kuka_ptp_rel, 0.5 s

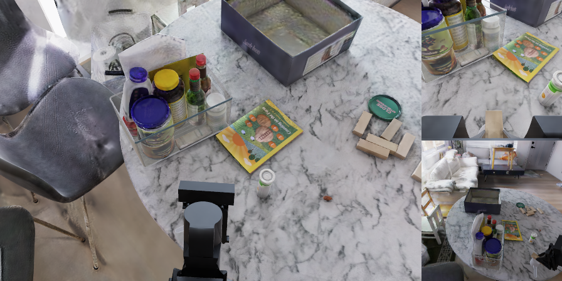R joints 10 88 41 17 1 0, 405 68 70, 86 13 -50, 15 -99 0, 20. Camera 149 4 769, 52 12 -85, 22 -97 0

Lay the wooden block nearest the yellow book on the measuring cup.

PTP_REL {A1 0.03, A2 1.31, A3 -1.11, A4 2.54, A5 0.01, A6 0.03}
GRIP(9.4)
